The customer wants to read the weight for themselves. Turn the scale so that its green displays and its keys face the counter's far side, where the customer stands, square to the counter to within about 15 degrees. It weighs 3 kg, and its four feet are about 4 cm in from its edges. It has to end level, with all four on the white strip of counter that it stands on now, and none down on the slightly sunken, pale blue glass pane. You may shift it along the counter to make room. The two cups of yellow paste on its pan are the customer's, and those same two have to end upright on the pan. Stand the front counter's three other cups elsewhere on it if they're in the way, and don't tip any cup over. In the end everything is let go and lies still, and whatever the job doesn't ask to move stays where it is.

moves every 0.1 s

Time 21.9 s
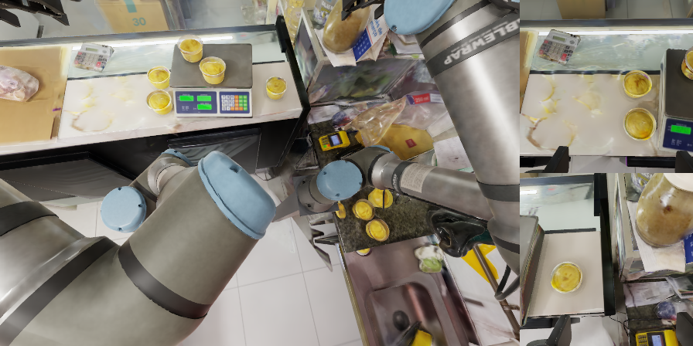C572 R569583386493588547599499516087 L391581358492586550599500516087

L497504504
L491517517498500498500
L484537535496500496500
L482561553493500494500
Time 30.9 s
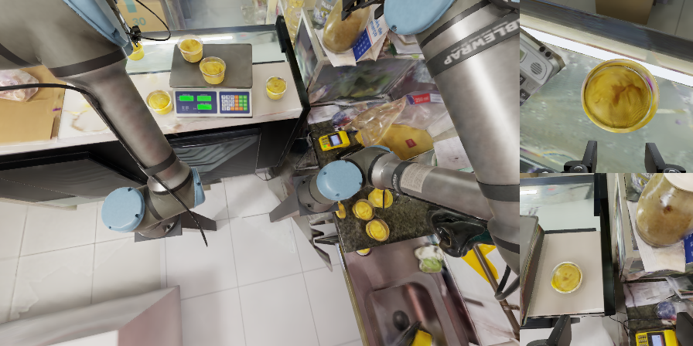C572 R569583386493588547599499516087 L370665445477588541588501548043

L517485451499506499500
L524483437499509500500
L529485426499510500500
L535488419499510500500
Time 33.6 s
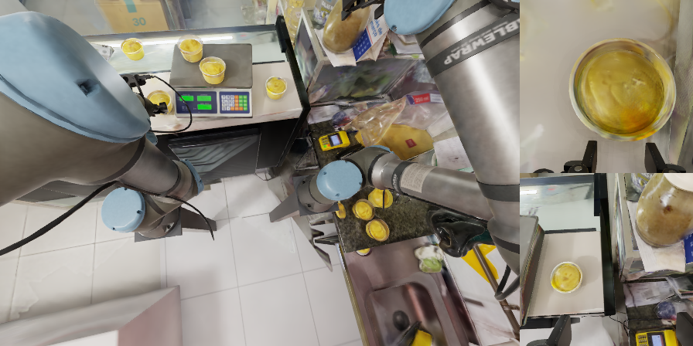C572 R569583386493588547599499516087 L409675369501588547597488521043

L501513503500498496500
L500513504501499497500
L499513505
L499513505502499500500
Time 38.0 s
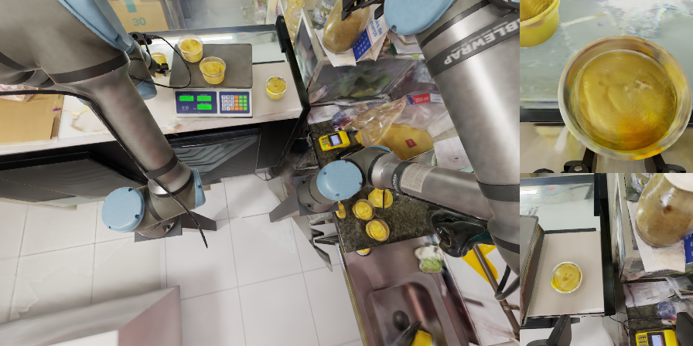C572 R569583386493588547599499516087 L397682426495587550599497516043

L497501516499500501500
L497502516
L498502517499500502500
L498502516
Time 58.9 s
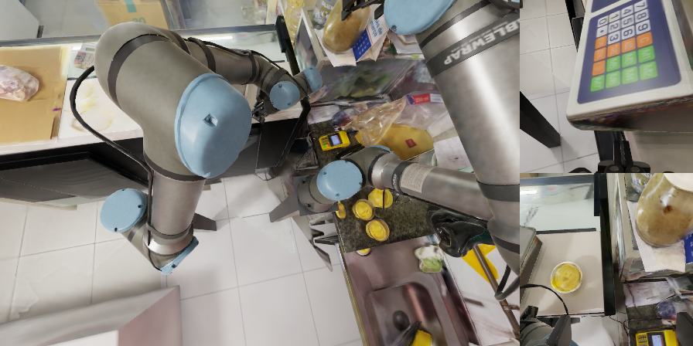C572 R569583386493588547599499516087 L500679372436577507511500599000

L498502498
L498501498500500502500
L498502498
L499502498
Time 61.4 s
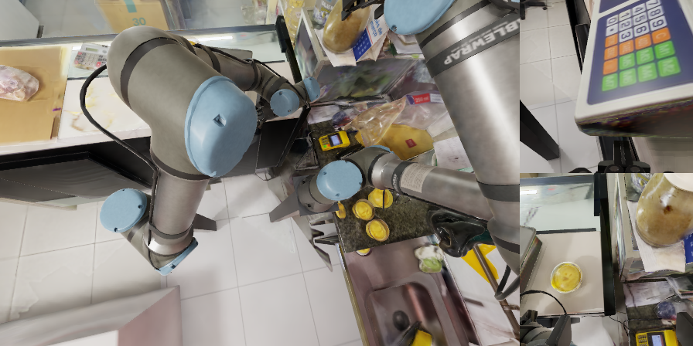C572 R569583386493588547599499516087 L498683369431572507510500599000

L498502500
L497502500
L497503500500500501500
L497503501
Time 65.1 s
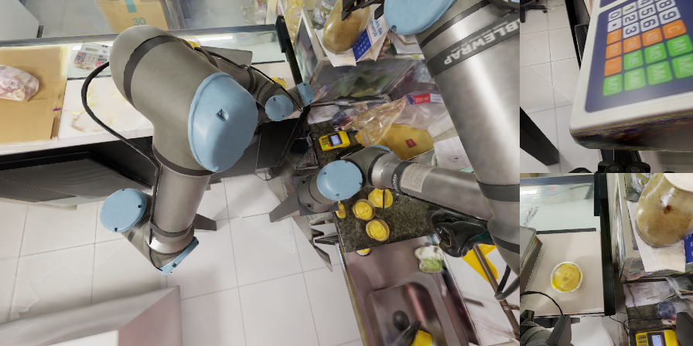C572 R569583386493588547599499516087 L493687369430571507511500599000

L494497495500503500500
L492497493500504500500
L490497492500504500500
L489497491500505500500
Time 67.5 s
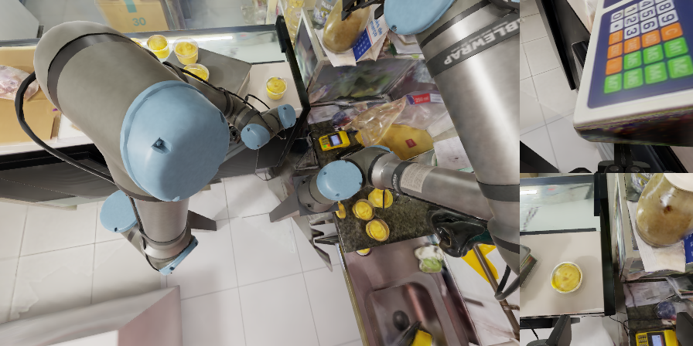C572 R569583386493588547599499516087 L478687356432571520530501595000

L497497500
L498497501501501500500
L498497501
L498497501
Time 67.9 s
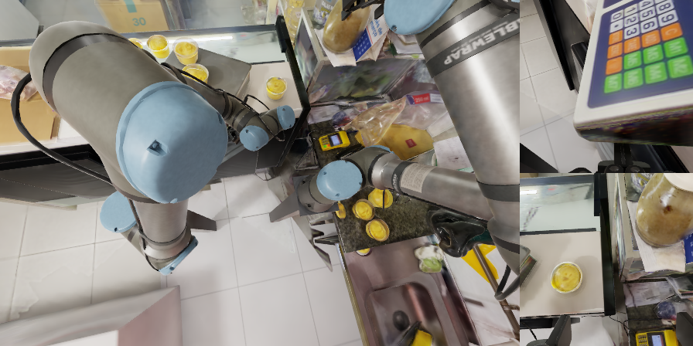C572 R569583386493588547599499516087 L477687356433571521531501595000

L497497500501501500500
L497497500
L497497500
L498497501500501500500
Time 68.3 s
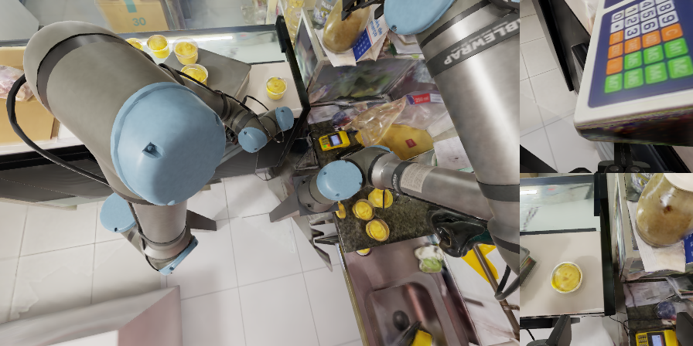C572 R569583386493588547599500516087 L476687355433571522532501595000

L498498501
L498498501
L499498501
L499498501
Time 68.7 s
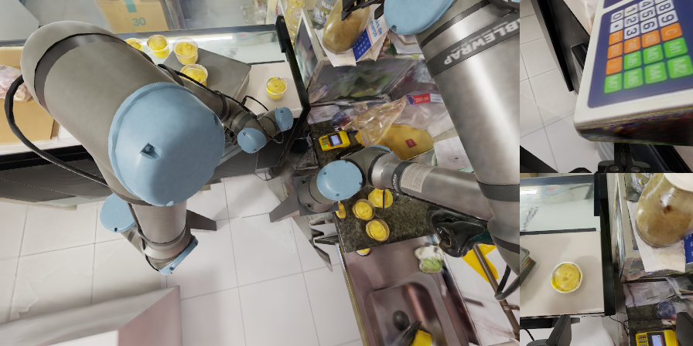C572 R569583386493588547599500516087 L476687355433571522533501595000

L499497502
L499497502
L499498502
L500498502
L500497502
L500497502
L499499501501502500500
L499502500501504500500
L498503500501503500500
L497503500
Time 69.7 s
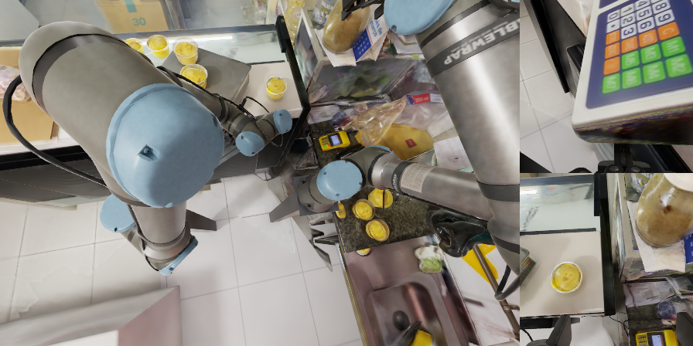C572 R569583386493588547599500516087 L476687355434571525535500593000

L496501499
L494500498
L492499496499502500500
L491499495
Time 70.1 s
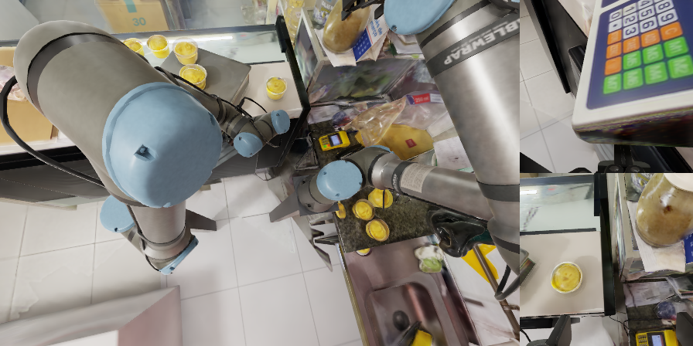C572 R569583386493588547599500516087 L474687354434571525536500593000

L488499494499503501500
L486499493499503501500
L489499494498503501500
L489499494
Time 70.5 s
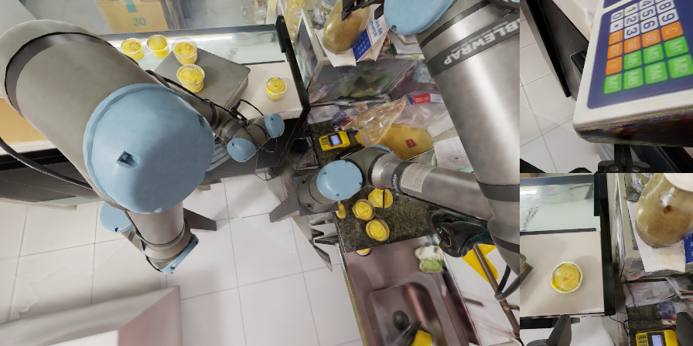C572 R569583386493588547599500516087 L469687352434571526540503592000

L489499495498502501500
L485499493499503501500
L489499496
L489500496499502500500
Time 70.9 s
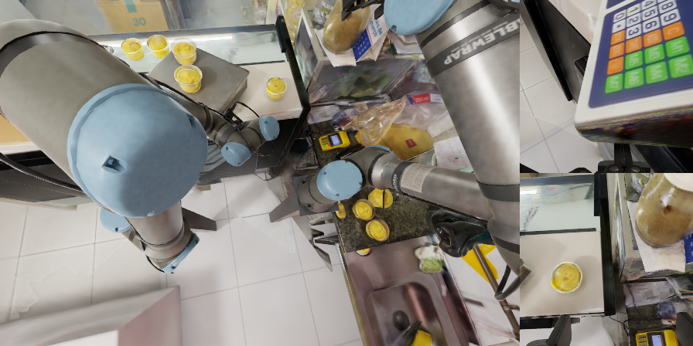C572 R569583386493588547599500516087 L465687350435571527542504591000

L488500496498502501500
L484500494498503501500
L487499494
L487499495499502501500
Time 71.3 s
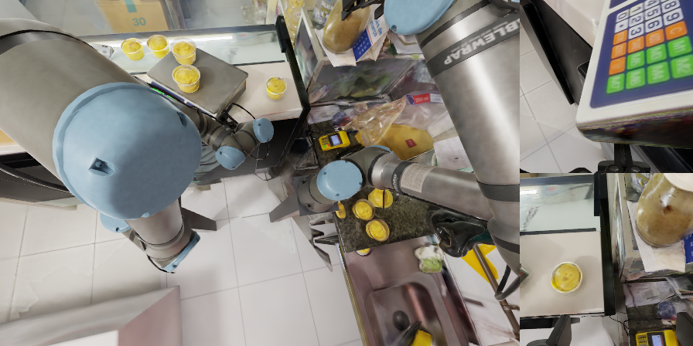C572 R569583386493588547599500516087 L460687348435571528545506589000

L487499495499502501500
L484500495498503501500
L487500496
L487500496498502501500
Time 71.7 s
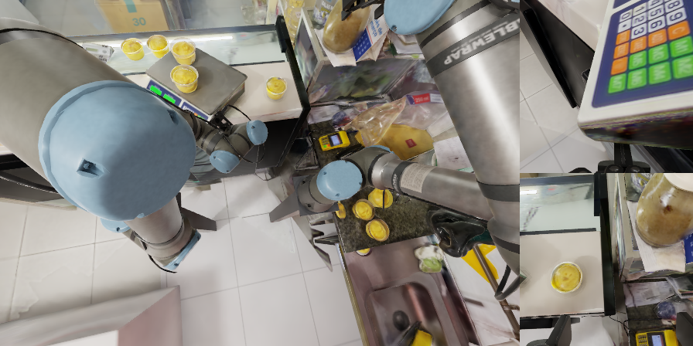C572 R569583386493588547599500516087 L456687347435571528547508588000

L486500496499503501500
L483500495498503501500
L486500496499503501500
L486499496
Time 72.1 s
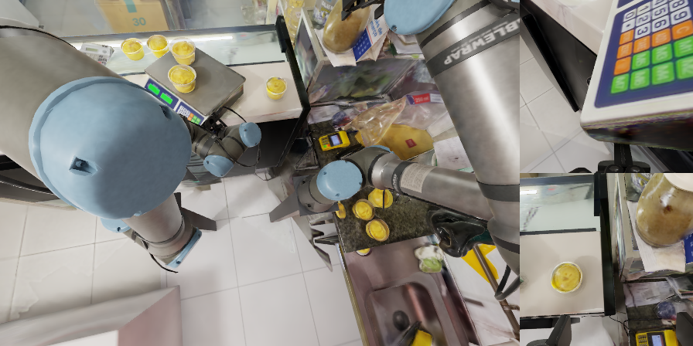C572 R569583386493588547599500516087 L451687345435570529550510586000

L486499496499503501500
L483499496498503501500
L487500497498503501500
L487500498499502501500
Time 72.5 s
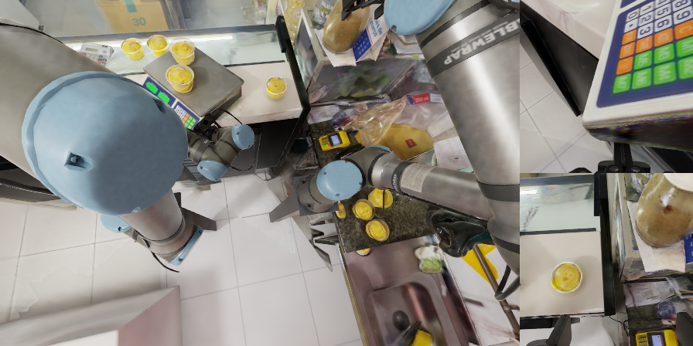C572 R569583386493588547599500516087 L446687344435570530553513584000

L486500498499502502500
L483500497499503502500
L486500497499502502500
L486500498499502501500
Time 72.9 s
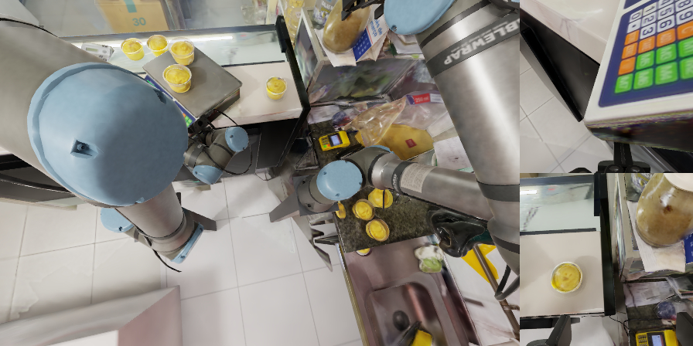C572 R569583386493588547599500516087 L441687343435569531555514582000

L485500498498502501500
L483500498498503501500
L487500498498502501500
L487500498499502502500
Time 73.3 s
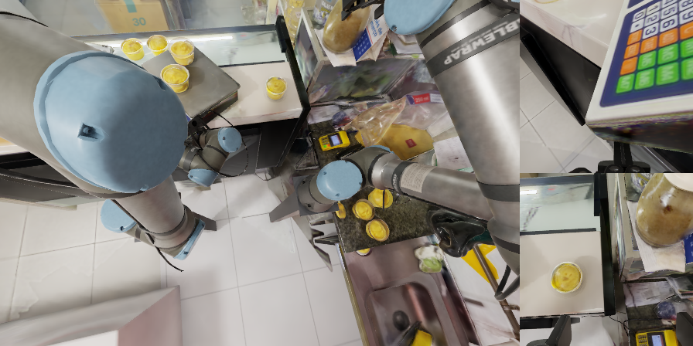C572 R569583386493588547599500516087 L436687343435569532557516580000

L485500498498502502500
L482500498498503503500
L485501499498502502500
L486501499
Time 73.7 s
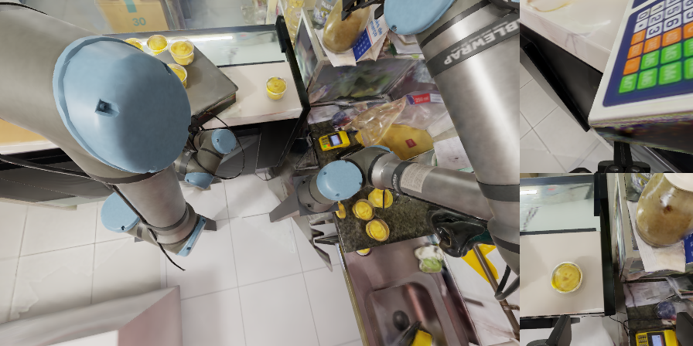C572 R569583386493588547599500516087 L430687342434568532559520578000

L486500500499501502500
L485500499498502502500
L486500500498502502500
L487500500499502501500
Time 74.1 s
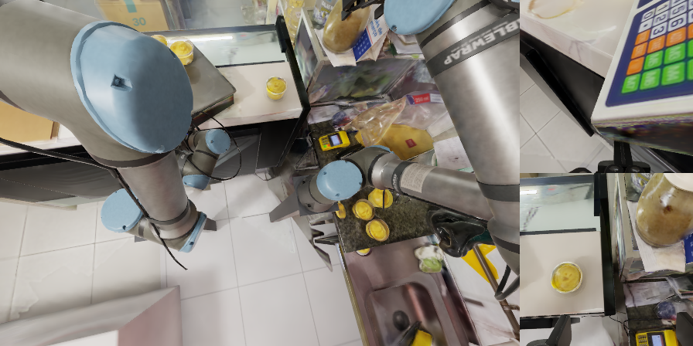C572 R569583386493588547599500516087 L425686342434567532560522577000

L489501500499501501500
L490501500499501502500
L490501500
L491500500499501501500
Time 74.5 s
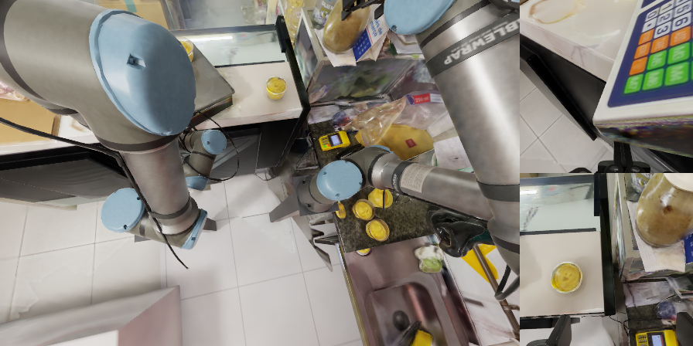C572 R569583386493588547599500516087 L421687342433566533561524576000

L492500500499501501500
L494500500
L494500500499501501500
L494500500
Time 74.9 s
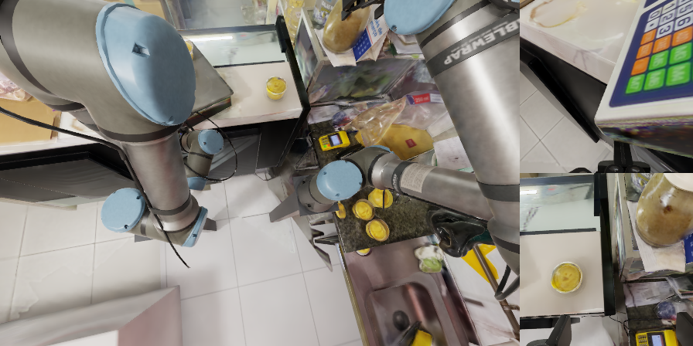C572 R569583386493588547599500516087 L419686342433566533561526575000

L495500500
L496501500500501500500
L496500500
L497501500
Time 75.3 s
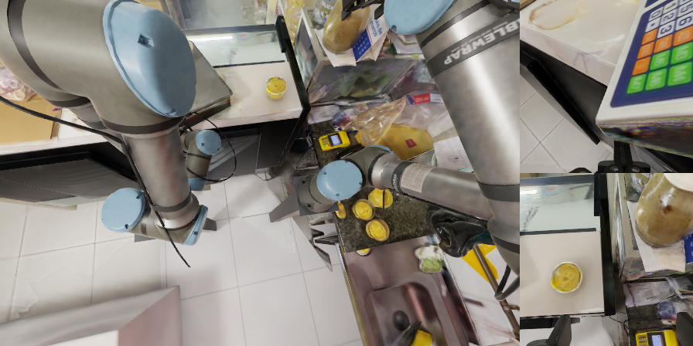C572 R569583386493588547599500516087 L417687342433566533562526574000

L497500500499500501500
L497500500
L497500500
L497500501
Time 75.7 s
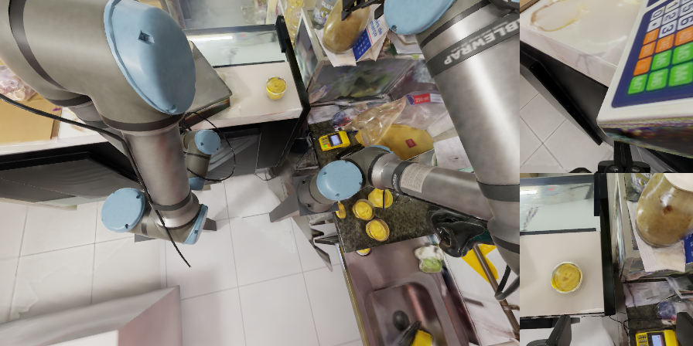C572 R569583386493588547599500516087 L416687342432566533562527574000

L498500501
L497500501500501500500
L500500500
L500500500500500500500
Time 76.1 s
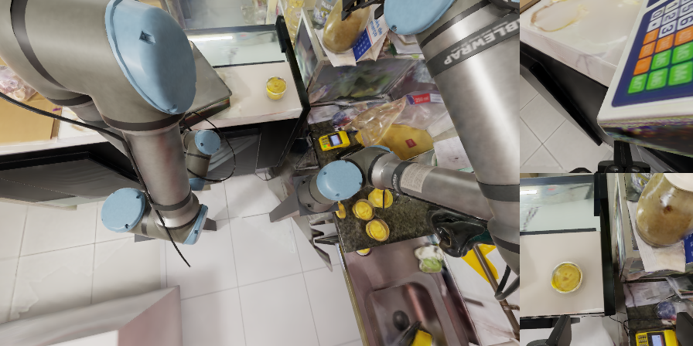C572 R569583386493588547599500516087 L416686342432566533562527574000

hold
hold
hold
hold
L503501500
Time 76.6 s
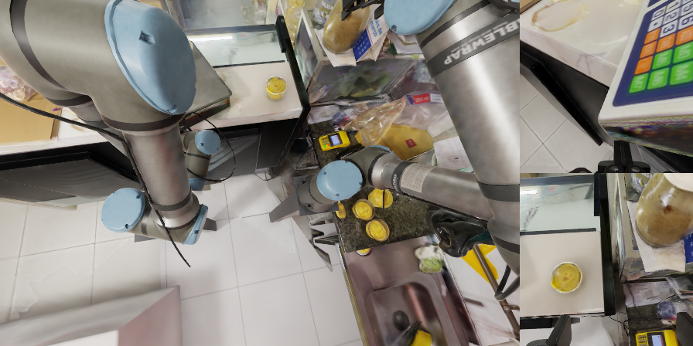C572 R569583386493588547599500516087 L416686342432566533562527574000

L505501500500501501500
L507501503
L507501504
L507502505
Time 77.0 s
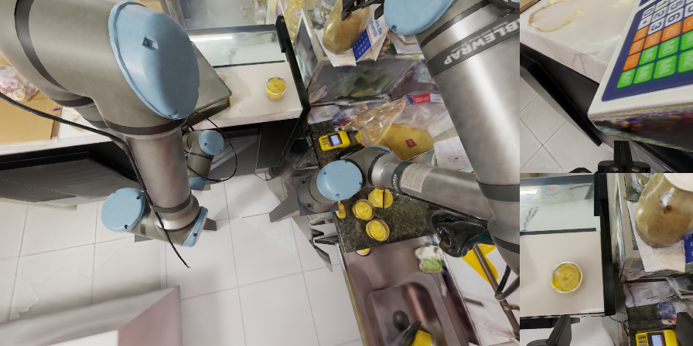C572 R569583386493588547599500516087 L419687343432565533562528573000

L506501504
L504501505
L503501505
L503501505
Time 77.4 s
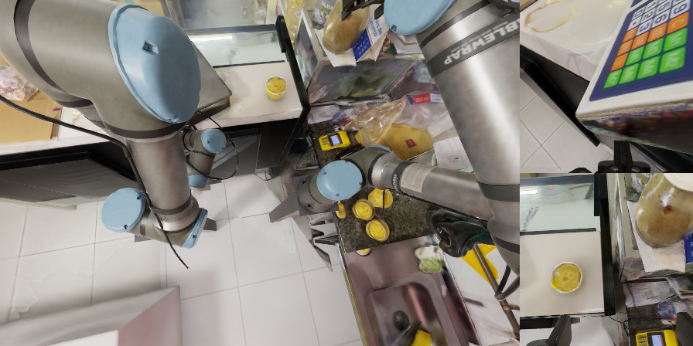C572 R569583386493588547599500516087 L420687345432565533562528573000

L503502504
L502501503
L500501503
L499501503
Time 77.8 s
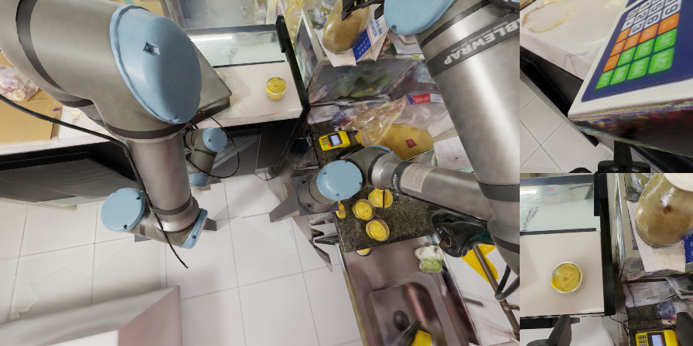C572 R569583386493588547599500516087 L421688346432565533562528573000

L499501502
L499499501
L499498500
L499496500
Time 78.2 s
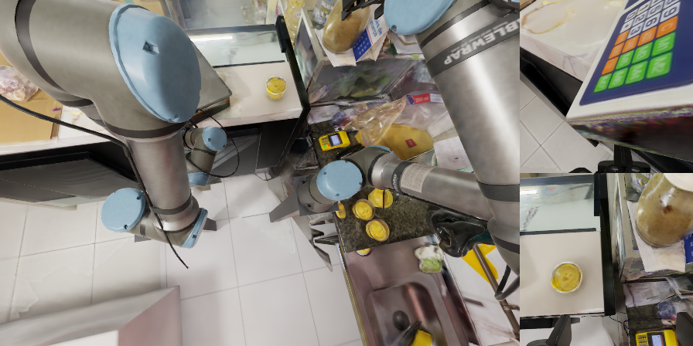C572 R569583386493588547599500516087 L421687346432565533562528573000

L499495500
L499493500
L499493500
L499494500
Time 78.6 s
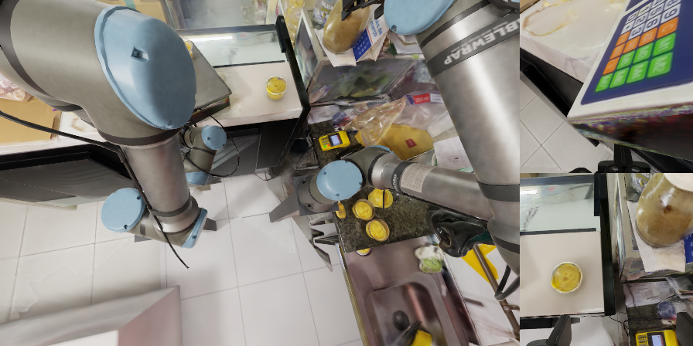C572 R569583386493588547599500516087 L421686346432565533562528573000

L500495500
L500497501
L500498501
hold
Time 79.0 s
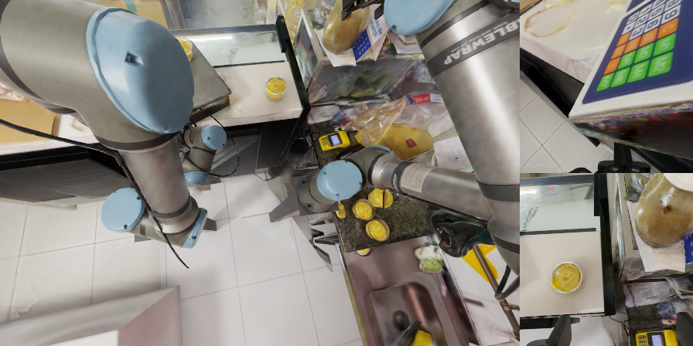C572 R569583386493588547599500516087 L421685346432565533562528573000

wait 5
L499498501
L499497501
L499496501
L499496501
L497497501
L496498501
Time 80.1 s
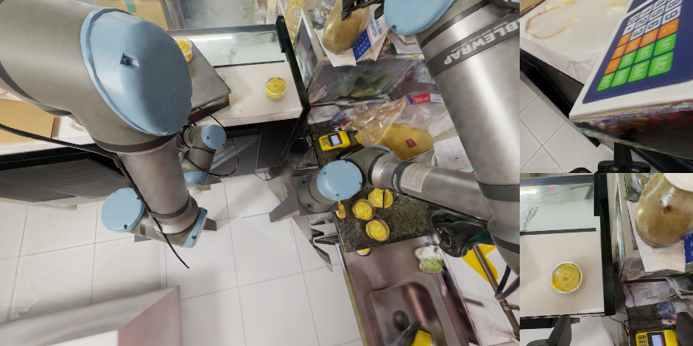C572 R569583386493588547599500516087 L420684346432565533562528573000

L494498501500501500500
L493499501500502501500
L489499501500503501500
L487499502500502501500
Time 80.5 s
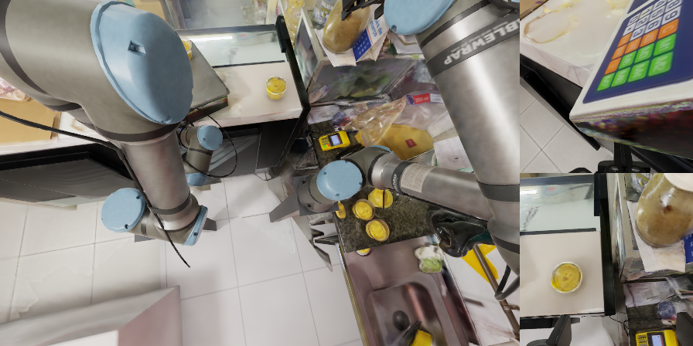C572 R569583386493588547599500516087 L417684347432565535564529571000

L484499502499503501500
L484499503499503502500
L487500502499503502500
L487499503
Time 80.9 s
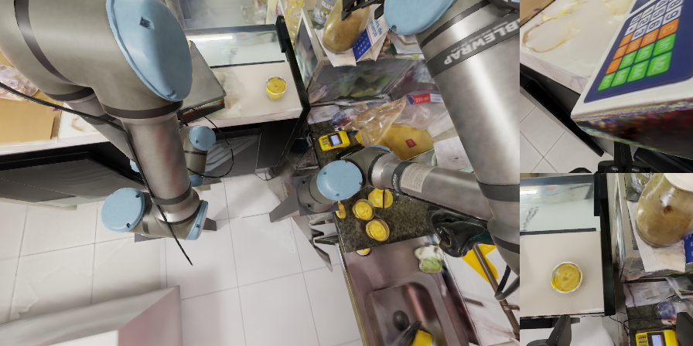C572 R569583386493588547599500516087 L412684347432564536566531569000

L486500503500502501500
L485499504500503501500
L487500503499503501500
L488499503499502501500
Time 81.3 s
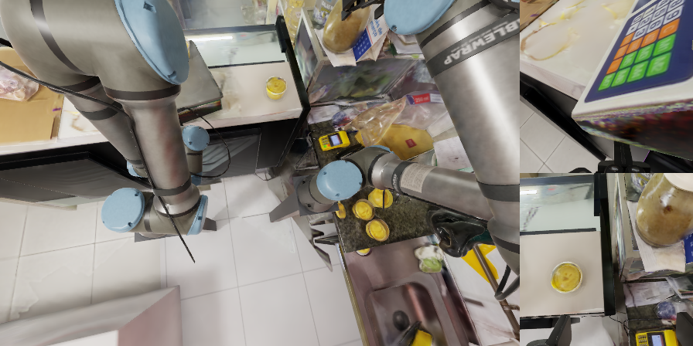C572 R569583386493588547599499516087 L407684348433564538568532566000

L488500503500502501500
L490499503
L491499503500502501500
L492499503
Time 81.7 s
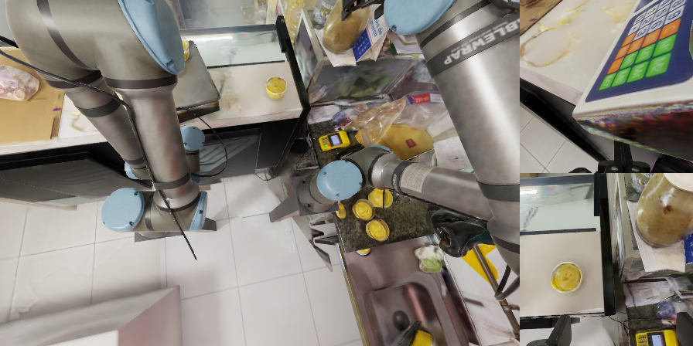C572 R569583386493588547599499516087 L404684349433563539569533565000

L492500503500502501500
L493500502
L493499502500502501500
L494499502
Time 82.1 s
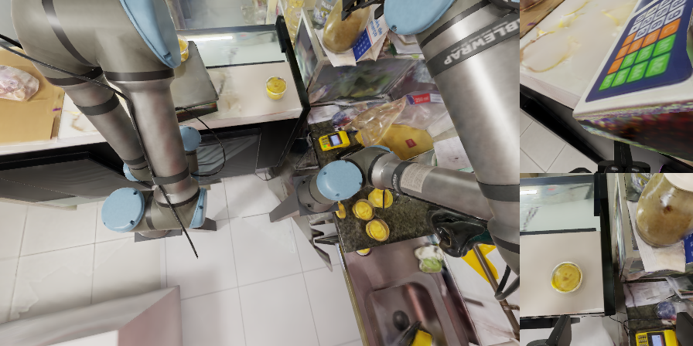C572 R569583386493588547599499516087 L401684350433563540570534563000

L494499502
L495499502
L495499502500501501500
L496499502
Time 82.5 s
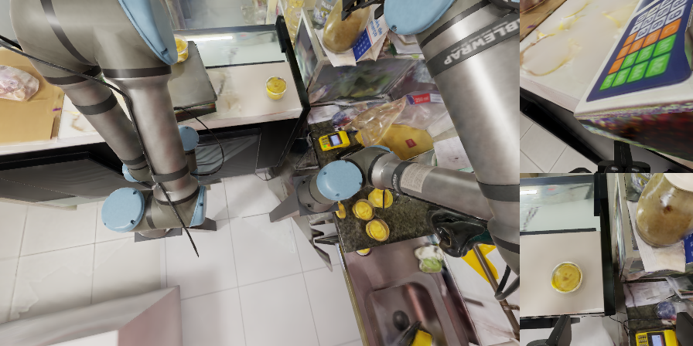C572 R569583386493588547599499516087 L400684351433563540570535562000

L496500502
L496499502
L497499501
L497499501500501500500
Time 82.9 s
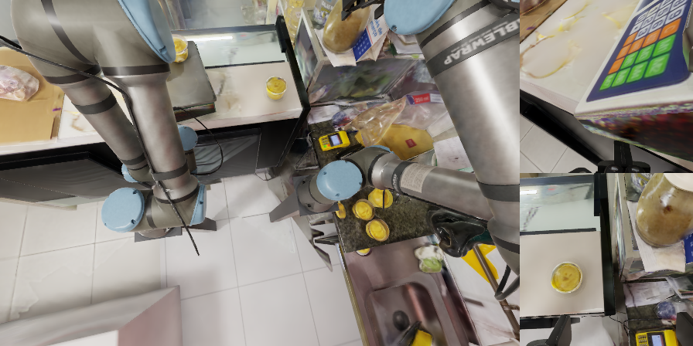C572 R569583386493588547599499516087 L399684351433563541570535562000

L497499501
L497499501
L498499501
L497499501
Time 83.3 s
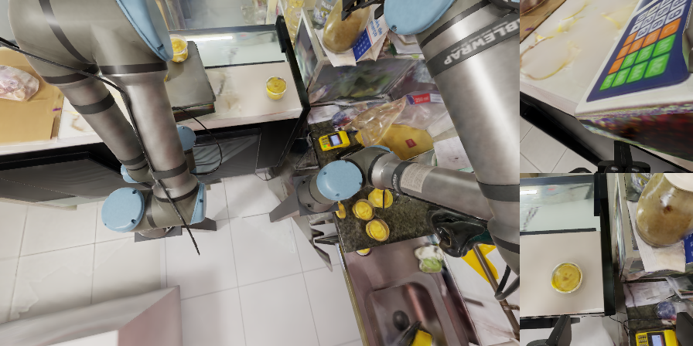C572 R569583386493588547599499516087 L398684351434563541571535561000

L497499502501501501500
L497499502
L497499501
L497499502
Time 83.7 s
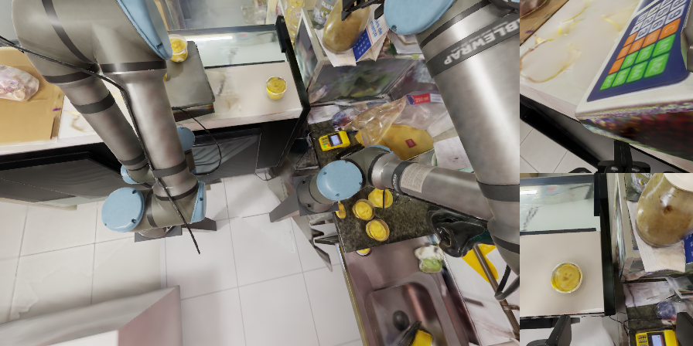C572 R569583386493588547599499516087 L397684352434562542571536561000

L497499501
hold
hold
hold
